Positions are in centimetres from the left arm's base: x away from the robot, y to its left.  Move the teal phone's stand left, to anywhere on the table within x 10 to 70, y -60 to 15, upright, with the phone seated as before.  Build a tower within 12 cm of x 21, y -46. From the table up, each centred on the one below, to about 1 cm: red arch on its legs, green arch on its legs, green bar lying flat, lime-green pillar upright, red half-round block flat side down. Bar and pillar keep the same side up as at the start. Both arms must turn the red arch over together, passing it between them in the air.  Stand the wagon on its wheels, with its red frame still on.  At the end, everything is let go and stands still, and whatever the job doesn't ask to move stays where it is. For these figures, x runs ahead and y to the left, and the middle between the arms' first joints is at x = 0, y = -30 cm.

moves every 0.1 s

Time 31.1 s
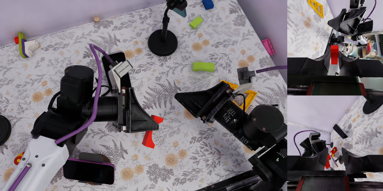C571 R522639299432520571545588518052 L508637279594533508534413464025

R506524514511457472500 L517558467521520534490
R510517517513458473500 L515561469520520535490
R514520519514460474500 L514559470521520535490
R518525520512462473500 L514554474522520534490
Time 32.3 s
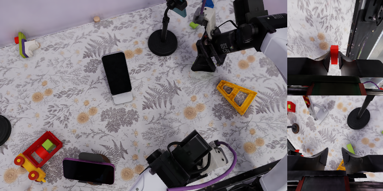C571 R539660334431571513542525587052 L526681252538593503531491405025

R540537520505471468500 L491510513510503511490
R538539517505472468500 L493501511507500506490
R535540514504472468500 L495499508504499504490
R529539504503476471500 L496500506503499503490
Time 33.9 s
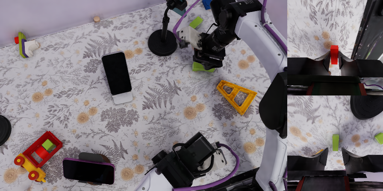C571 R552678343467594500506502600052 L523683255530595510530500404025

R500497501
R499497501
R499497501
R500497501
R500497501
R500497501
R500497501
R499497501
R499497502
R500497502
R500497502
R500497502
R499497502
R499497502
R500507502502501501500 L502506502499500499490
R500514503503501502500 L504512504499499498490
R500515502502501502500 L505513505
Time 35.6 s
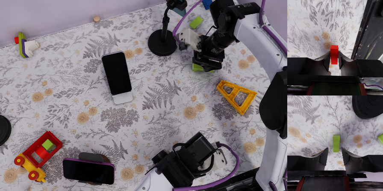C571 R552682342467595499507503600052 L524684255531595510529500404025

R499513505503501502500 L504517504
R498509508504501502500 L502518503
R498510506503501502500 L500518502
R499507503 L498516500
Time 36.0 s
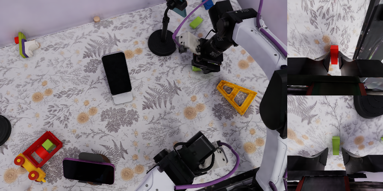C571 R552685343467594501508501600052 L526686257532594510529501404025

R499507503 L496514499
R499508502 L496512499
R499509501 L496510499
R499510501 L496510498
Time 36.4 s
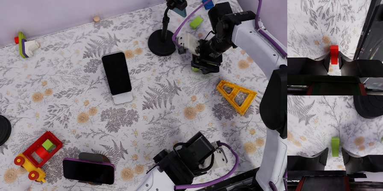C571 R552687343467594502508500600052 L526687257532594511529501404025

R499510501 L496511498
R499508501 L496510498
R499506500 L496507499
R499505499 L498503500
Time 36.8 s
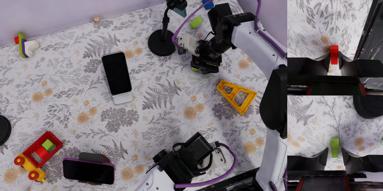C571 R552688343467594503508499600052 L525689256532594509530499404025

R499505499 L498503500
R500505498 L498503500
R499504499 L498503500
R499504499 L498502500
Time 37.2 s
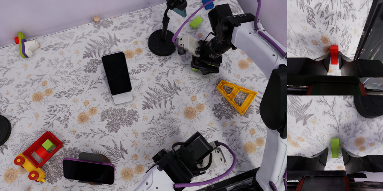C571 R552689343466594503509499600052 L525689256532594509530499405025

R499503499 L498502500
R499503499 L498503500
R499503499 L498502500
R500502499 L498502500
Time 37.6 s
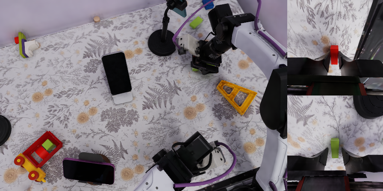C571 R552689343466594503508500600052 L525689256532594509530499405025

R500503499 L498502500
R500503499 L498502500
R500503499 L498502500
R500502499 L498502500
R500502499 L498502500
R500502499 L498502499
R500502499 L498502500
L498502500
L498502499
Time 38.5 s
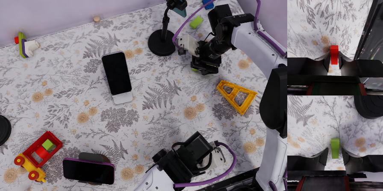C571 R552689343466594503508500600052 L525689256532594509530499405025

L498502500
L498502500
R500500500500500500460 L498502500500500501521
R500500500500500500460 L498502500500500501521
R500500500500500500471 L498502500500500501518
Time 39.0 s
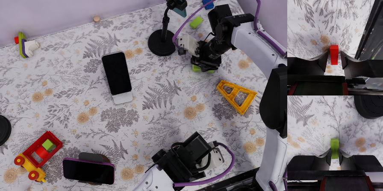C571 R552689343466594503508500600025 L524690256532595508530498405044

R500500500500500500487 L501498501
R500500500500500500487 L502496501
R500500500500500500487 L502496501
L502496501
L501481501
L501465501
L488453510501498500491
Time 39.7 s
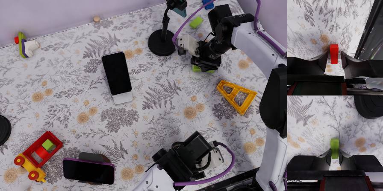C571 R552689343466594503508500600025 L524689256530595507530498405045

L475444520501497499491
R499484497 L452453530501494499494
R498468494500499500490 L437461537501492499500
R489460472501496500490 L430469536502492498500
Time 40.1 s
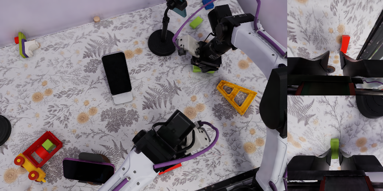C571 R552689342466594501508502600025 L511679268530595512540499409036

R480454452502494500490 L428478529501493499500
R472454433504492501490 L427484520500495500500
R465455426505490501490 L429484517500495499500
R464462428507490501490 L429483515500495499500
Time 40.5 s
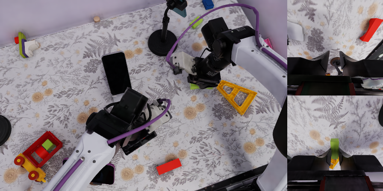C571 R545680320467594495499505600025 L487676278527595515552499414036

R467471431506492501490 L429482514501495498500
R469477431505493501490 L428482513501495498500
R470477432505493501490 L428483511501495499500
R470477433506494501490 L428484507501495499500
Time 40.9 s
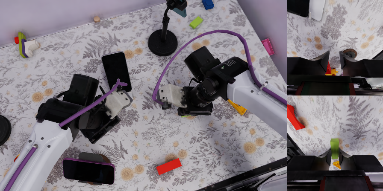C571 R535675295467594490487506599025 L463675286525595518562499422036

R470477433506494501490 L429483504501495499500
R471479432506495500490 L430481495501495498500
R472481432505496500490 L431479488502495498500
R473486432505497500490 L437480473503495498500
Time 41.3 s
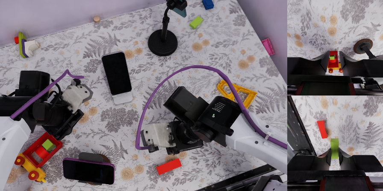C571 R525670270469594487475505597025 L438673287522595521571499430036

R474491433504497501490 L443483458503496498500
R481507453504499501490 L462498458501498498500
R486520474505500502490 L477509469502499498500
R492517495505503503490 L493509485
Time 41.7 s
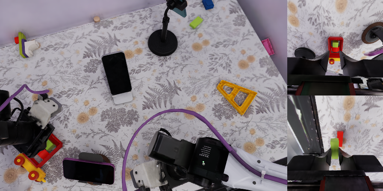C571 R521675252473595484468507594025 L423674275521596521577498436036

R491507506506504504490 L502505495503503498500
R488497509506502505490 L504495503505503499500
R489495508506501504490 L504492504505503499500
R492495507506501503490 L505492501504503499500
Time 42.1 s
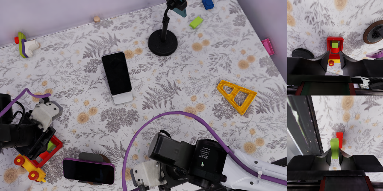C571 R520676253471595485470506595025 L423676275521595522576498436036

R493495507505501503490 L505493499503502498500
R494496506505500503490 L505493499503502498500
R495496505503500502490 L504494500
R497496503 L502497500
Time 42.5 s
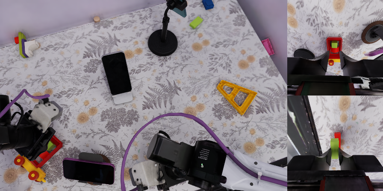C571 R519676254471595489471502596025 L424674275522594524575499434036

R498496501
R498496501
R498496500
R498496500
R498497500
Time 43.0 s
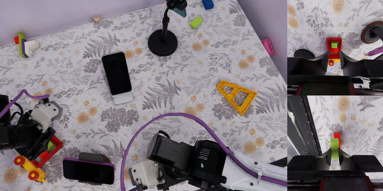C571 R519676254470595490471501596025 L424674275523594524575499434036

R499497500
R500498499
hold
hold
hold
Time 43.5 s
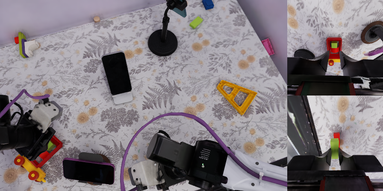C571 R518675255469595490471501596025 L424674275523594524575499434036

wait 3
R497505503500498502490
R494509506499496503490
R493510507499496504490
R494510505499496503490
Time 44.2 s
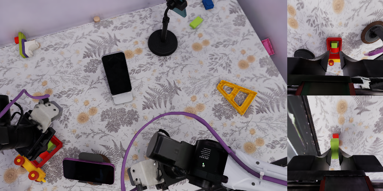C571 R517675255467594490469499595025 L424674275523594524575499434036

R498511503499497501490
R500516500
R502520500
R502523499497499498490
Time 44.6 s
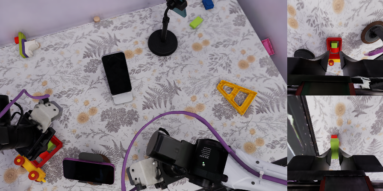C571 R516675256465593491468497595025 L424674275523594524575499434036

R503522499497499498490
R503522499497499498490
R503522499498499498490
R504523499498499498490
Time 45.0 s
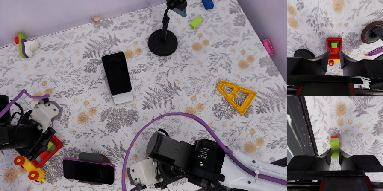C571 R515678256465593490467498594025 L424674275523594524575499434036

R504524499498499498490
R504521499498499498490
R504518500498499498490
R503515500498499498490
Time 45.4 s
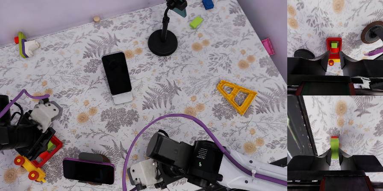C571 R515680256464593490467497594025 L424674275523594524575499434036

R504515499497499497490
R505515499497500497490
R505515499497499497490
R505512499498500498490
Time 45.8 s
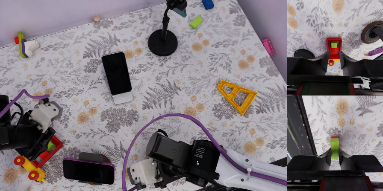C571 R516682256466593489467499594025 L424674275523594524575499434036

R503507499
R500502499
hold
hold
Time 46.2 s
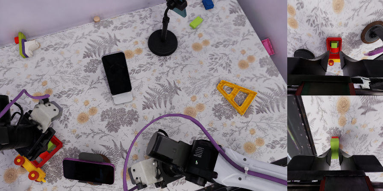C571 R516683256466593488467500594025 L424674275523594524575499434036

hold
hold
hold
R501500500500500499521
R501500500500500499521
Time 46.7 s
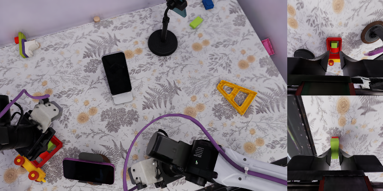C571 R516683256466593488467500594026 L424674275523594524575499434036

R501500500500500499519
hold
hold
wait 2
R501484500
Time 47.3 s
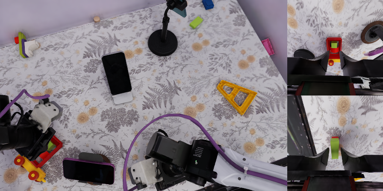C571 R516683256466593488467500594045 L424674275523594524575499434036

R501467501
R504456519499501507531
R508452538498501515531
R518465558495502522523
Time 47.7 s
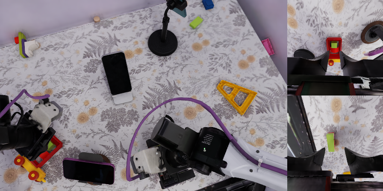C571 R519675264462591488472501596076 L424674275523594524575499434036

R520477566494500527500
R518487567495499529500
R514491567496498529500
R512492568497501527500
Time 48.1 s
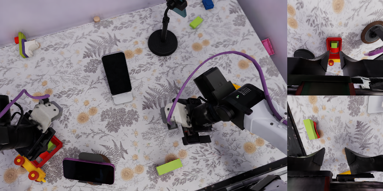C571 R529673287441580487483503599076 L424674275523594524575499434036

R511489571499504524500
R515487571501510520500
R518487571501514516500
R522488571500519511500
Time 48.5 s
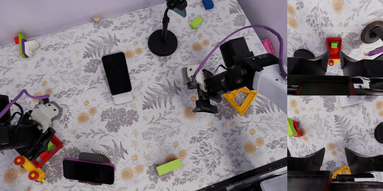C571 R537674310429570496498503600076 L424674275523594524575499434036

R524489573499523508500
R525490575499526506500
R525490577499529505500
R523489581499529505500
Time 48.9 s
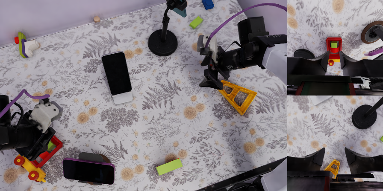C571 R546673332427567513522505597076 L424674275523594524575499434036

R521490585500529505500
R517491589502528505500
R515493589503527506500
R508492590505524507500
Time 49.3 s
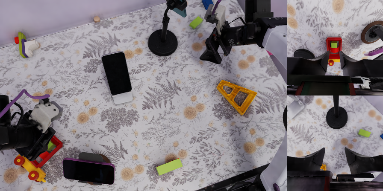C571 R551674357429564531545506589076 L424674275523594524575499434036

R503490592508521509500
R498489593510519510500
R495490592512518511500
R496500574511517510500
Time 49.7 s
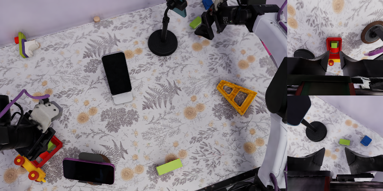C571 R550675380430556545557505582076 L424674275523594524575499434036

R496509555511515510500
R499505533508511507500
R500495523508508505500
R500489516506505503500
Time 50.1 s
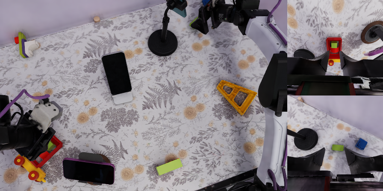C571 R550680391432549555565505576076 L424674275523594524575499434036

R500489512505504501500
R501492509504504501500
R501493508504503500500
R501494507503503500500
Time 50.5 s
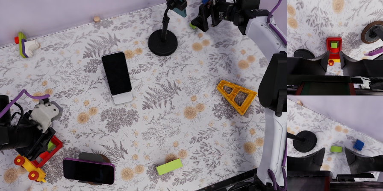C571 R550678393433547558566503575076 L424674275523594524575499434036

R500496504
R499498501
R499498500
R498499499
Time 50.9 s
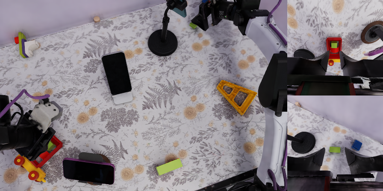C571 R551678395434546559568502573076 L424674275523594524575499434036

R498499498
R498499498
R498499498
R499497499
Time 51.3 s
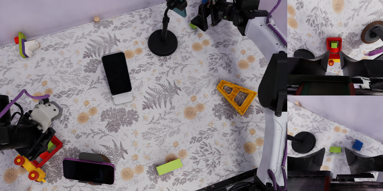C571 R550678394434546559568503574076 L424674275523594524575499434036

R500497500
R500497500
R500497500
R500497500
R500497500
R500497500
R500497500
R500497500
R500497500
R500497500
R500504501502502501500
R499510503504505501500
R499511503504505501500
R499507505505505501500
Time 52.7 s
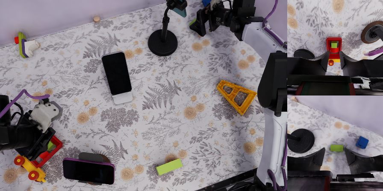C571 R550685392435548559569504572076 L424674275523594524575499434036

R499497509507504501500
R500498509507504500500
R501498507505503500500
R501500505504502500500
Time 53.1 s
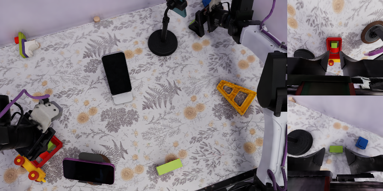C571 R550686394436546562571502571076 L424674275523594524575499434036

R500502505503502500500
R500506504503502500500
R500509503
R500511502
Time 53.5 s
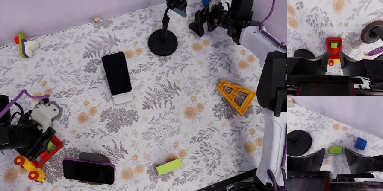C571 R550685394437544564571500571076 L424674275523594524575499434036

R500509502
R500508502
R500509501
R500510500
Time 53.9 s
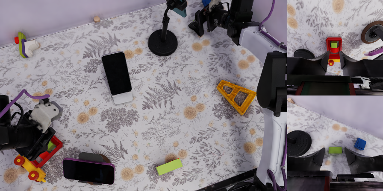C571 R550685395437543565571499570076 L424674275523594524575499434036

R500509500
R500508500
R501506500
R501506500
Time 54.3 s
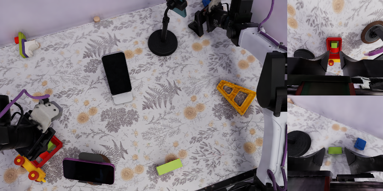C571 R550686395438543565572498570076 L424674275523594524575499434036

R501507499
R500507499
R501506499
R500505499
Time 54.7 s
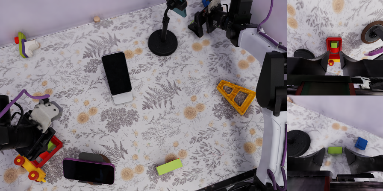C571 R550687395438543565572499570076 L424674275523594524575499434036

hold
hold
hold
hold
R500499500500500500460
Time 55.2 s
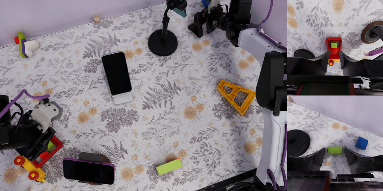C571 R550688395438543565572499570071 L424674275523594524575499434036

R500499500499500500460
R500499500499500500471
R500499500499500500488
R500499500500500500488
R501499500500500500488
R500484497
R500468495
R501461472499502500490
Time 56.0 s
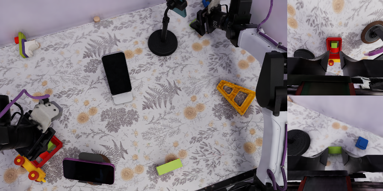C571 R550688395438544565572499570050 L424674275523594524575499434036

R502453450499504501490
R500451430501507501490
R496448429506508501490
R490448435511508501490
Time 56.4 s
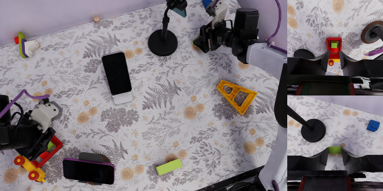C571 R550683369441551563576507565050 L424674275523594524575499434036

R485452439512508501490
R483457440511509501490
R482460440511509501490
R481462439510510501490
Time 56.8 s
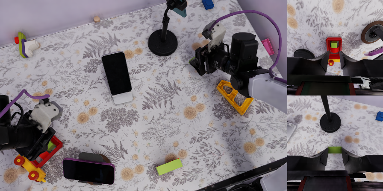C571 R544678348445551566579505562050 L424674275523594524575499434036

R481464439510511501490
R481467439509511502490
R482470438508512502490
R483473438506513502490
